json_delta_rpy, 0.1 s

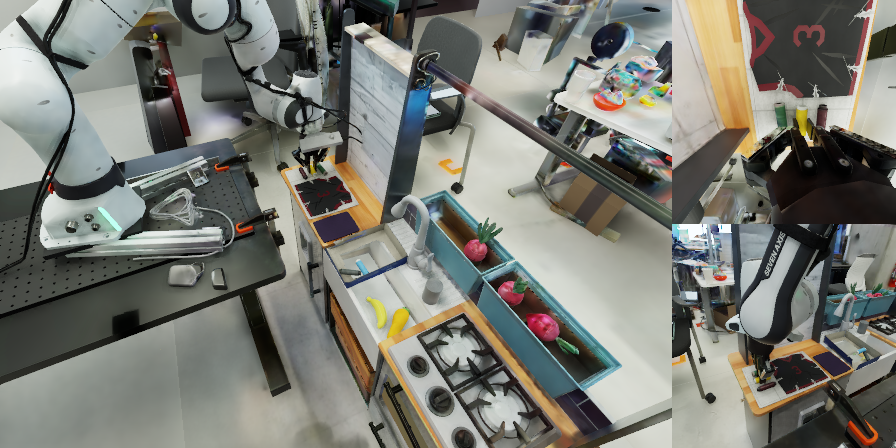R 566 199 19, -1 0 -100, -100 -1 1, 16. Camera 272 -754 811, 25 63 -74, 93 -38 0

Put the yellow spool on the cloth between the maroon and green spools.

{"arm": {"position": {"x": 0.0, "y": 0.2, "z": 3.3}, "grip": 0.03}}
